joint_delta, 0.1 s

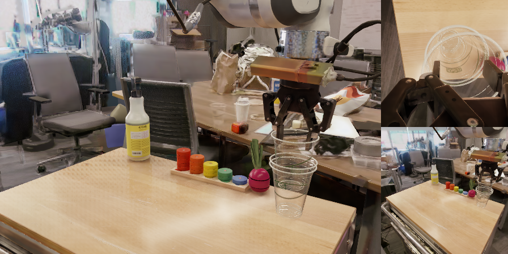R joints -9 40 -8 -74 6 113 -16, 710 -177 155, 0 0 -100, 0 100 0, 56. Camera 28 -418 384, 78 57 -27, 59 -81 0

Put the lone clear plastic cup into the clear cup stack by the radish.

R500512501491502523498501
